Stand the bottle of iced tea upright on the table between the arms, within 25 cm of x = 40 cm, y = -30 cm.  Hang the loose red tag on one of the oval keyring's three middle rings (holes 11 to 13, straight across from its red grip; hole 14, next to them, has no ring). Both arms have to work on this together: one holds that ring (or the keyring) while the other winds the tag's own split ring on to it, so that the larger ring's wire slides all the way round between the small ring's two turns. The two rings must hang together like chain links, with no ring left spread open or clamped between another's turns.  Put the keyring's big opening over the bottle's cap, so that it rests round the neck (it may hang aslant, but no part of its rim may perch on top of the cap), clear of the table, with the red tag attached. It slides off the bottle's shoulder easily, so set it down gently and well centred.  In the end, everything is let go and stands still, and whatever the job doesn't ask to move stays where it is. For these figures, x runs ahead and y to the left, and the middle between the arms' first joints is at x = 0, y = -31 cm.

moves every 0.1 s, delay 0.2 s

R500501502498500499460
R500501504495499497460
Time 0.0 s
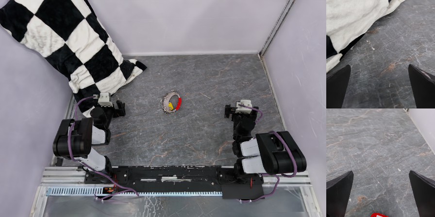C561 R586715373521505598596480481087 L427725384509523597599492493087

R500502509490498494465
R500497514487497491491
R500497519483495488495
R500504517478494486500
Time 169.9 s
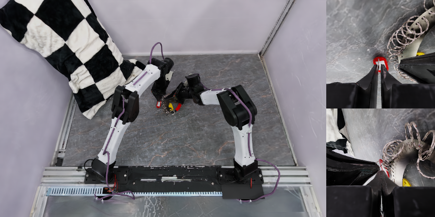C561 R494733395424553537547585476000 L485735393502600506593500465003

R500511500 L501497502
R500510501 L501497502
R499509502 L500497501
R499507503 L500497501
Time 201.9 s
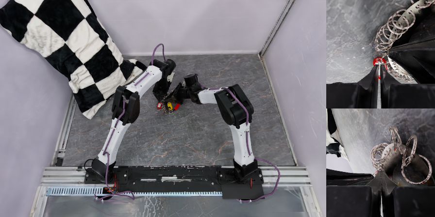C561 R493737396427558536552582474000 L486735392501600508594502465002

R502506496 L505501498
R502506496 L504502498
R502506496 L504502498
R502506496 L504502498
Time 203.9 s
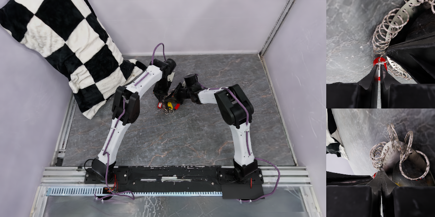C561 R493737396427558536552582474000 L487734392502600508594501465002

R502507496
R502507496
R502507496
R502507496
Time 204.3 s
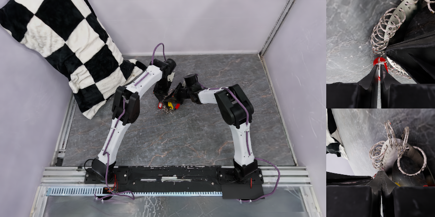C561 R493737396427558536552582474000 L488734392502600507594500465002

R502507496
R502507496
R502507496
R502507496
R502507496
R502507496
R502507496
R502507496
R502507496 L500501501
R502507496 L502501500
R502507496 L502500500
R502507496 L503499500
R502507496 L503498500
R502507496 L503497500
R502507496 L503497500
R502507496 L503497500
R502507496 L503497500
R502507496 L503498500
R502507496 L503497500
R502507496 L503497500
R502507496 L503497500
R502507496 L503497500
R502507496 L503497500
R502507496 L503497500
R502507496 L503497500
R502507496 L503497500
R502507496 L503497500
R502507496 L503496500
R502507496 L503495500
R502507496 L503494499
R502507496 L503493499
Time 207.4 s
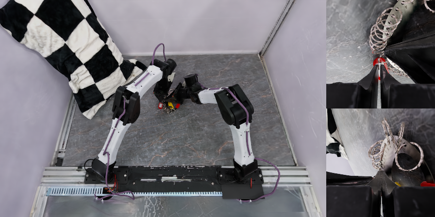C561 R493737396427558536552582474000 L488735391502600507594500465002

R502507496 L503493499
R502507496 L503493499
R502507496 L503494499
R502507496 L503494499
R502507496 L503494499
R502507496 L503494499
R502507496 L503494499
R502507496 L503494499
R502507496 L503494499
R502507496 L503494499
R502507496 L503494499
R502507496 L503494499
R502507496 L503493499
R502507496 L503492499
R502507496 L504492499
R502507496 L504491499
R502507496 L504490499
R502507496 L504490499
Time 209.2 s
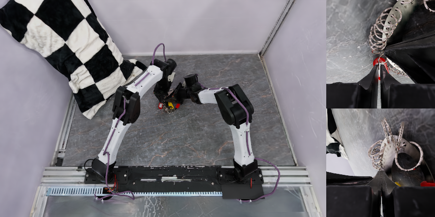C561 R493737396427558536552582474000 L488734391502600507594500465002

R502507496 L504490499
R502507496 L503490499
R501507496 L503490499
R501507496 L503490499
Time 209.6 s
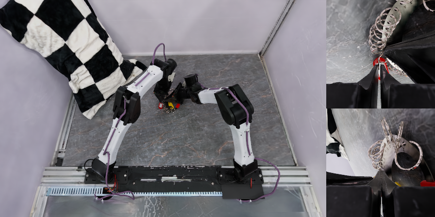C561 R493737396427558535552582474000 L488734391502600506594500466002

R501507496 L503490499
R501507496 L503490499
R501507496 L503490499
R501507496 L503490499
R501507496 L503490499
R501507496 L503490499
R501507496 L503490499
R501507496 L503490499
R501507496 L503489499
R502507496 L503488499
R501507496 L503488499
R501507496 L503487499
R501507496 L503487500
R501507496 L503487499
R501507496 L503487499
R501507496 L503487499
R501507496 L503488499
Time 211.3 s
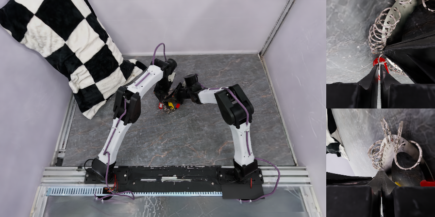C561 R493737396427558535552582474000 L488734391502600506594501466002

R501507496 L503487499
R501507496 L503488499
R502507496 L503487499
R501507496 L503488499
R501507496 L503487499
R501507496 L503488499
R501507496 L503488499
R501507496 L503487499
R502508496 L503490499
R502509496 L503492499
R502510495 L503495499
R503512495 L503498499
R503512495 L503498499
R503513494 L503500499
R504514494 L503502499
R503514494 L503501499
R503514494 L503501499
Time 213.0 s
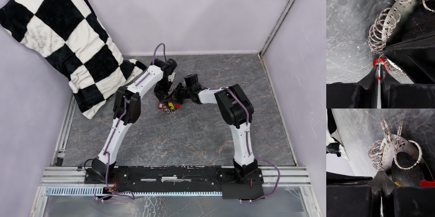C561 R493737396427558535552582474000 L488735391502600506594501466002

R504514494 L503501499
R503514494 L503501499
R503514494 L503501499
R503514494 L503501499
R503514494 L503501499
R503514494 L503501500
R503514494 L503500500
R503514494 L503501500
R503513494 L503500499
R503514494 L503501499
R503514494 L503501499
R503514494 L504501499
R503513494 L505501499
R503514494 L507501498
R503514494 L508500498
R503514494 L507500498
R503514494 L507500498
R503514494 L507500498
R503514494 L507500498
R503514494 L507500498
R503514494 L507500498
R503514494 L507500498
R503514494 L507500498
R503514494 L507500498
R503514494 L507500498
R503513494 L507500498
R503514494 L507500498
R503514494 L507500498
R503514494 L508500497
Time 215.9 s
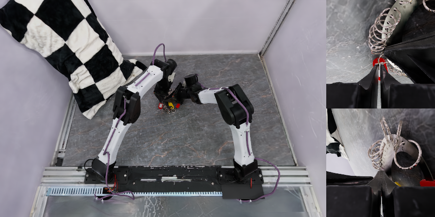C561 R493737396426558535552582474000 L488735391502600506594501466002

R503514494 L510500496500501499500
R503514494 L510500496500502498500
R503514494 L512500495499502497500
R503514494 L511500495499502497500
R503514494 L512500495499502497500
R503514494 L512500495499502497500
R503514494 L511500495499502497500
R503514494 L511500495499502497500
R503514494 L512500495499502497500
R503514494 L512500495499502497500
R503514494 L511500495499502497500
R503514494 L511500495499502497500
R503514494 L512500495499502497500
R503514494 L512500495499502497500
R503514494 L511500495499502497500
R503514494 L511500495499502497500
R503514494 L511500495499504497500
R503514494 L510500495498505496500
R503514494 L510500495498508495500
R503514494 L509500496497510494500
R503514494 L508500496496512493500
R503514494 L508500496495513492500
R503514494 L507500496495513491500
R503514494 L506501496494513491500
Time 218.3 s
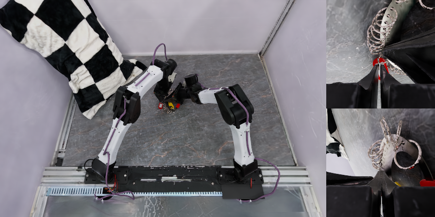C561 R493737396426558535552582474000 L488735391503600506592500461002

R503514494 L505501496494513491500
R503514494 L505501496494513491500
R503514494 L504501495494512492500
R503514494 L504501495494511492500
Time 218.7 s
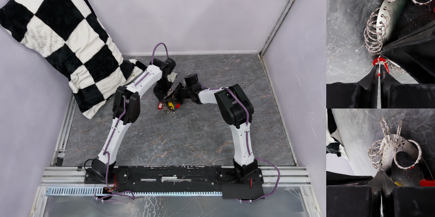C561 R493737396426558535552582474000 L488735392507600503588495452002

R503514494 L504501495495509494500
R503514494 L504501495495507495500
R503514494 L504501495495505495500
R503514494 L504501494496504496500
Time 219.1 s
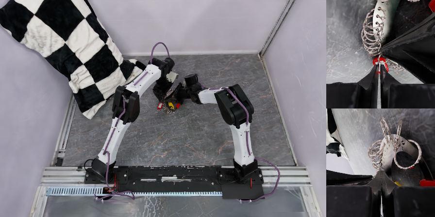C561 R493737396426558535552582474000 L488735392511599501584491447002

R503514494 L504501495496503496500
R503514494 L504501495496503496500
R503514494 L504501495496503496500
R503514494 L504501495496503496500
R503514494 L504501494496503496500
R503514494 L503501495496503496500
R503514494 L504501495496503496500
R503514494 L504501495496503496500
R503514494 L504501495496503496500
R503514494 L504501494496503495500
R503514494 L506500493495503495500
R503514494 L506500493495503494500
R503514494 L507500492495503494500
R503514494 L507500492495503494500
R503514494 L507500492495503494500
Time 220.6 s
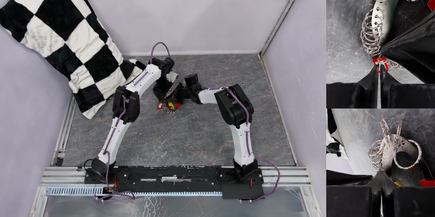C561 R493737396426558535552582474000 L488735392512599500583490445002

R503514494 L507500492495503494500
R503514494 L507500492495503494500
R503514494 L507500492495503494500
R503514494 L507500492495503494500
R503514494 L507500492495503494500
R503514494 L507500492495503494500
R503514494 L507500492495503494500
R503514494 L507500492495503494500
R503514494 L507500492495503494500
R503514494 L507500492495503495500
R503514494 L507500492495503495500
R503514494 L507499492495503495500
R503514494 L507498493495503495500
R503514494 L507497493495503495500
R503514494 L506495493495503495500
